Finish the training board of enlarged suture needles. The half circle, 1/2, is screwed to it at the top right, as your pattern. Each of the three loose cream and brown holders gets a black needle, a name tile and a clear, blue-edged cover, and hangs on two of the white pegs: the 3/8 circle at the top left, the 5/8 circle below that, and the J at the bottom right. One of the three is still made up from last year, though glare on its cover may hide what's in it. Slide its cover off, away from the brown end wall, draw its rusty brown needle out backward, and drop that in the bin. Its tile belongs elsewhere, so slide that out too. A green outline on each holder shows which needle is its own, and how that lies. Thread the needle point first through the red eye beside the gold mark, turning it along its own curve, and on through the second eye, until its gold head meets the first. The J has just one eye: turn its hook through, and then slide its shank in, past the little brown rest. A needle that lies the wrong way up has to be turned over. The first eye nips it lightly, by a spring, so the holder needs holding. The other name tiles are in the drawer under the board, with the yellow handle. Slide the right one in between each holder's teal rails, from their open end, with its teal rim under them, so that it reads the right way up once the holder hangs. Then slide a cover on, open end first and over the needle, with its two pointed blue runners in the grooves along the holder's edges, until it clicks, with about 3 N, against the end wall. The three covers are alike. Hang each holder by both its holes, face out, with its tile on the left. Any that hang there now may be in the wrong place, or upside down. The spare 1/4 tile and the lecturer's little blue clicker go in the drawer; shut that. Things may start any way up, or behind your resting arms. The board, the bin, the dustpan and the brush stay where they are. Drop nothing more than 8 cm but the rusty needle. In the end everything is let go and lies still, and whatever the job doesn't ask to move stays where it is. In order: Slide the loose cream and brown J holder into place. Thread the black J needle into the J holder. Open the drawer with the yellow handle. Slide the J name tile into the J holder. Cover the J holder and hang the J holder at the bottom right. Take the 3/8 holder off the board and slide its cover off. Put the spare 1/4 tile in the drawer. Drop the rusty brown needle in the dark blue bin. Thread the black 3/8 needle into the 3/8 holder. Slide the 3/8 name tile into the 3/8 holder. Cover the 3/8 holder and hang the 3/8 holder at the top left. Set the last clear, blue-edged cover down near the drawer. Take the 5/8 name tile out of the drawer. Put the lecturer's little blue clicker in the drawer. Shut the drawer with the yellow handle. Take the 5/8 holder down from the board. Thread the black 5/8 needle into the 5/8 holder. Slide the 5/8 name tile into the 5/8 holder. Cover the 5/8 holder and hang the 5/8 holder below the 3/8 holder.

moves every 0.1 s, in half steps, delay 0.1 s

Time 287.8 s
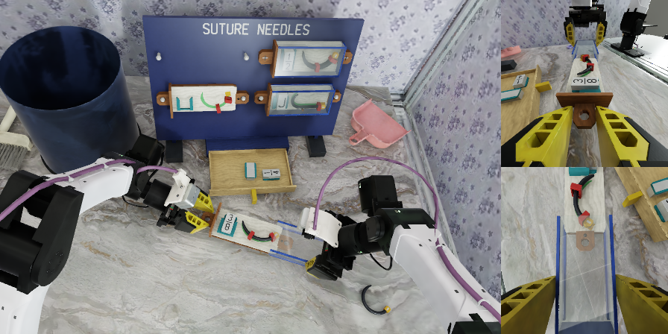C559 R548694319452587514528500596070 L496697334591531474473499404028

R495500502501500503490
R489498506505500509490
R482498507505498509490
R475498509505498509490
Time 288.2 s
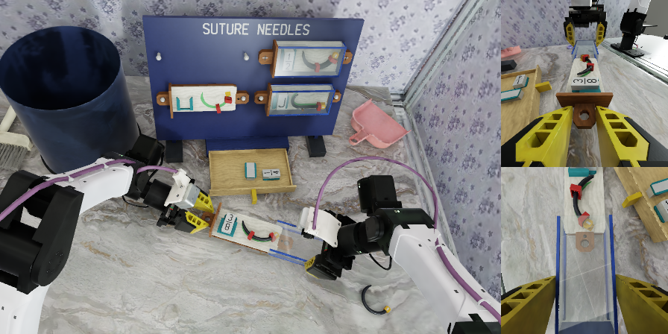C559 R548694319452586515528499596070 L496697334592531474473499404028

R463500510504498506490
R458500512
R452502516501500503490
R452500516
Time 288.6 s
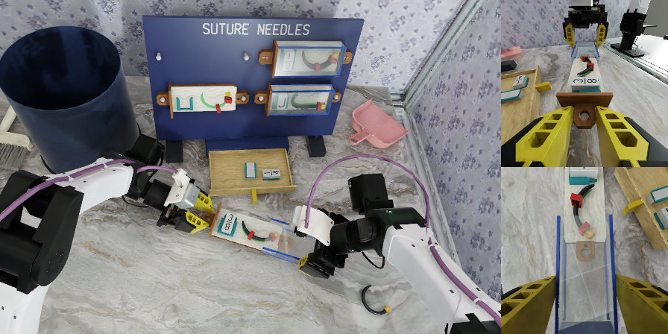C559 R544694320452586515528499596070 L496697334592531474473499404028

R455498514499500502490
R463498510
R475498509
R487500505
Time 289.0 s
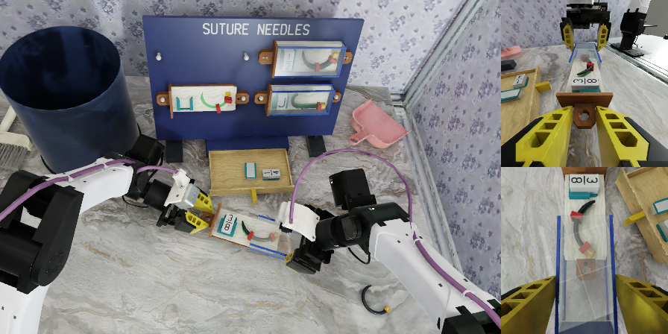C559 R538694321452586515527499596070 L496697334591531474473499404028

R492500503
R495500502
R497500503
R497500503
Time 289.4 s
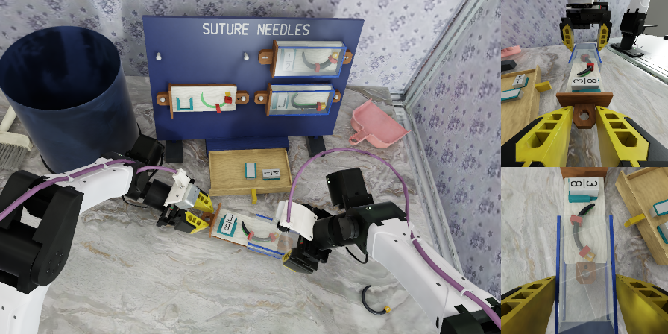C559 R537694322452586515528499596070 L496697334591531474473499404028

R497500503
R497500503
hold
hold
R482498507
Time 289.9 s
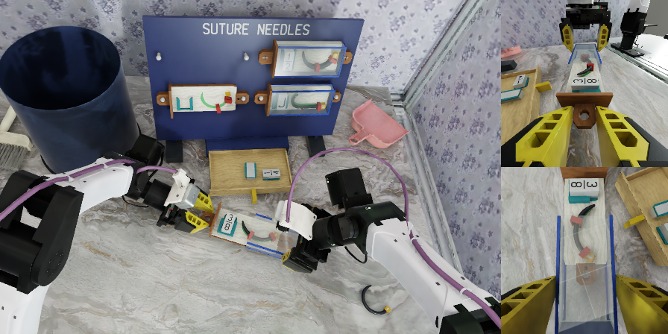C559 R537694322452586515528499596070 L496697334592531475473500404028

R467498512502498501490
R449498518
R440498518
R438496519
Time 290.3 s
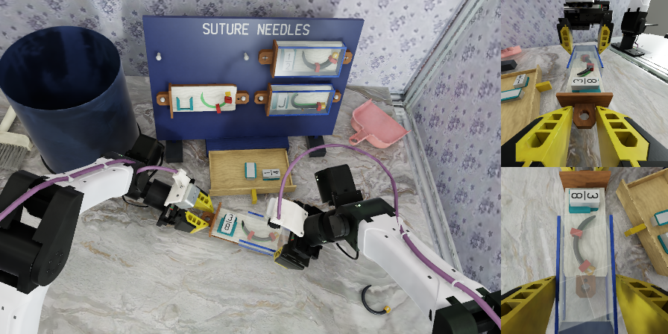C559 R531694324451586514527499596070 L496697334591532475473500404028

R438496517
R445496516
R450496516
R453496515501502503490
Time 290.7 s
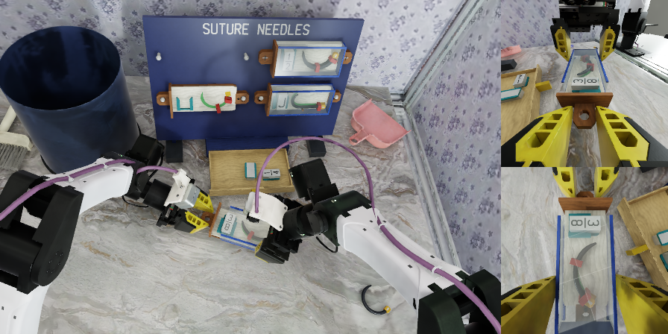C559 R521694327452586514526499596070 L496697334591532475473500404028

R453496513
R456494512500504504490
R455494509499504506490 L503498497
R459494504499504506490 L507496494
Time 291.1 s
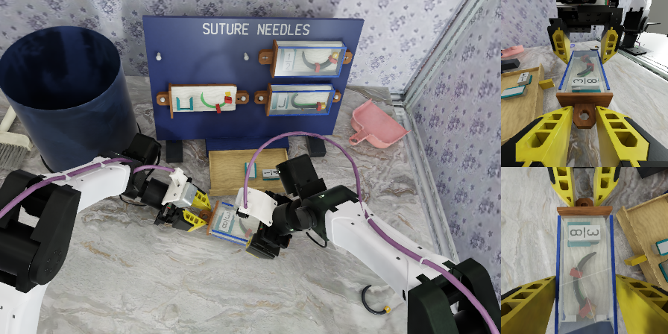C559 R518694329453587515526498596070 L494697335592532477475501403028

R465494500497504507490 L510496491
R466494499497504507490 L514496488
R468494497497504507490 L515496489
R481496494495504507490 L515496489
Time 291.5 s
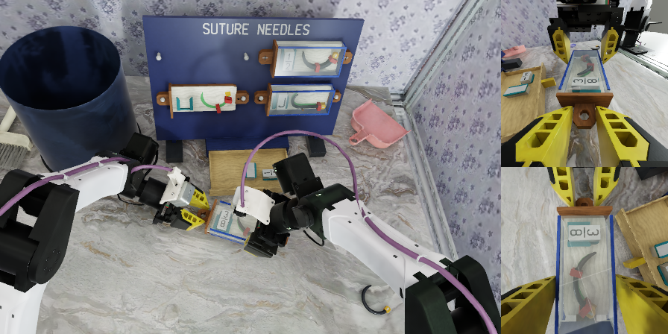C559 R517694329454587515526497596070 L493697336592532477475501403028

R493496491496506505490 L515496489
R499496487496504505490 L515496489
R506496485497504503490 L516496487
R506496485497504503490 L516496487
R506496485497504503490 L515496489
R505496487497504503490 L515496489
R506496485497504503490 L515496489
R505496487497504503490 L515496489
R505496487497504503490 L515496489
R506496485497504503490 L515496489
R505496487497504503490 L515496489
R496496490498502504490 L515496489
R488496493 L515496489
R477494497500500504490 L515496489
R465494500 L514496488
R459494500499502506490 L515496489
R454494502499502506490 L514496488
R456494501499502508490 L515496489
R457494499499502508490 L516496487496504500490
R460494498498502510490 L519496486496506500490
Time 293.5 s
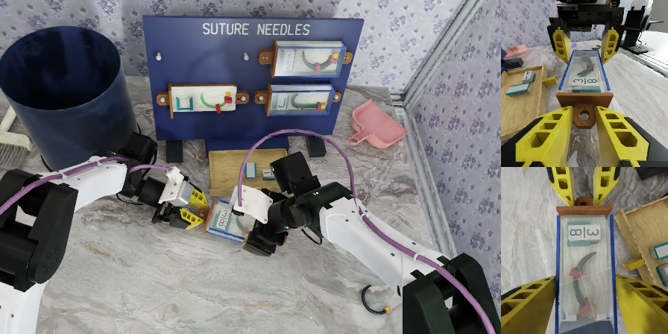C559 R517695330455588515526497596070 L493698336592532478476502403028

R460492498498502510490 L520496484494506499490
R475492494497502507490 L520494484494506499490
R489492491497504507490 L519492486496504498490
R498490488498502506490 L521492487496504498490
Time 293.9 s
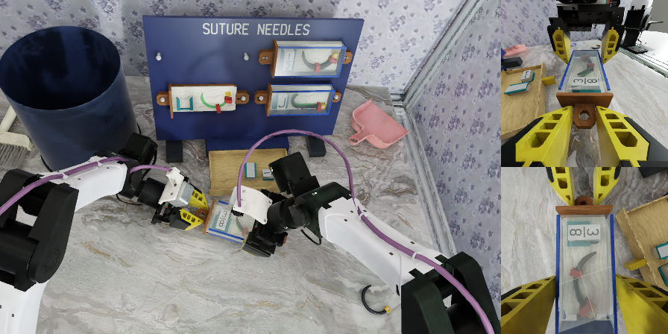C559 R517695329455588515526497596070 L493698336592532477476501403028

R506490485 L521492487496504498490
R506492485 L519492486494504498490
R505492487 L519492486494504498490
R503492488 L516492487496504498490
R503492488 L516492487
R503492488 L515492489
R503492488 L515492489
R502492490 L515492489
R500492489 L515492489
R500490489 L515492491
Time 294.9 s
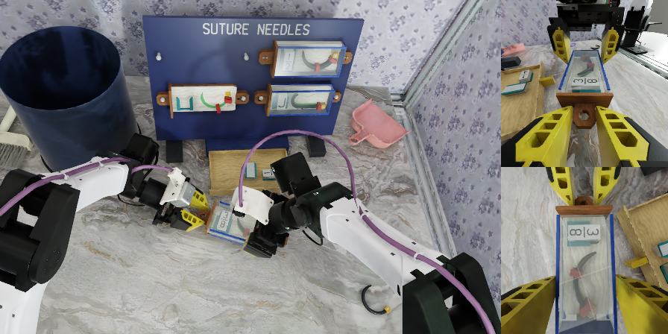C559 R517695329455588514527498596070 L493698335592532477475500403028

R500490489 L513492490
R495490491 L515492491
R487492495499500502490 L515492491
R472490499 L515492491
R457490504500500504490 L515492491
R450490505 L513492490
R443492506501502507490 L513494490
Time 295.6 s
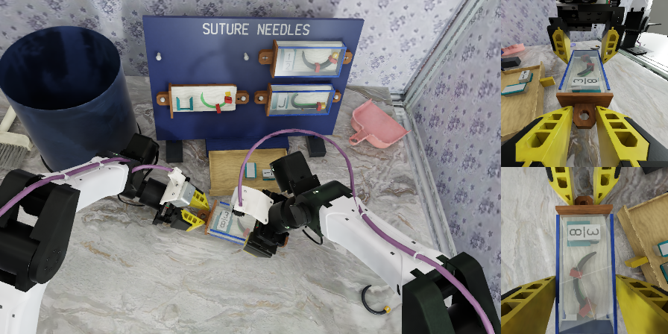C559 R517695329456589513527499596070 L493698335592532477476500403028

R446490505501502509490 L515494489
R448490504502502512490 L518492488
R449488502501502513490 L519492486496506498490
R449488502501502513490 L519490486496506498490
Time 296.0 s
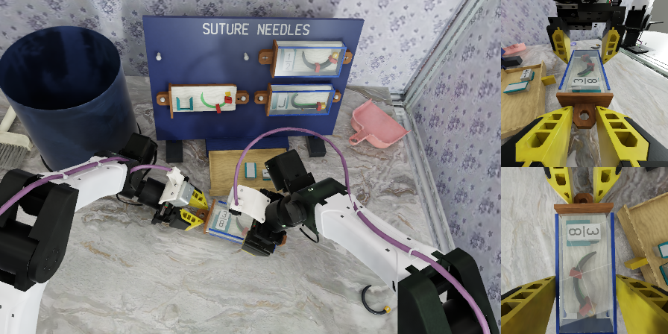C559 R517695329458590513527498596070 L493698336592533478476501403028

R460488498501502513490 L519490486497506497490
R472488495499502513490 L518490488497506497490
R483488493499502513490 L518490488497506497490
R494488489500502511490 L521490487497506497490
R499488487500502511490 L521490487497506497490
R506490485501502509490 L518490488497506497490
R503488488501500509490 L517490490
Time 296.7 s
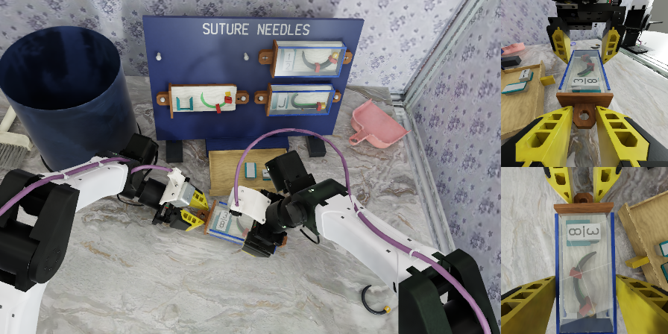C559 R517695329459590513527499596070 L493698335591533477475500403028

R499488493502500510490 L514490493
R496488494502500510490 L510490496
R499490497504500506490 L502492501
R497490497504500506490 L501492498
